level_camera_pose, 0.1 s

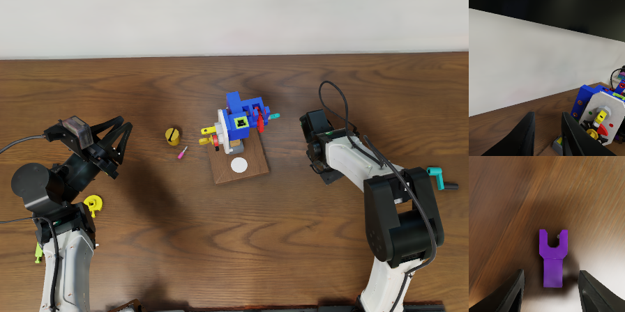R 263 917 339, 33 93 18, 46 0 -89, 44. L -212 617 314, 59 -3 80, 79 -18 -59, 21. Camera 932, 0 93 38, 100 0 0
R566729335533593518546500411044 L447654328559497580579482441021

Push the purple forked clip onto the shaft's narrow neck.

R566729335533593517546500411045 L447654328559497580579482441020
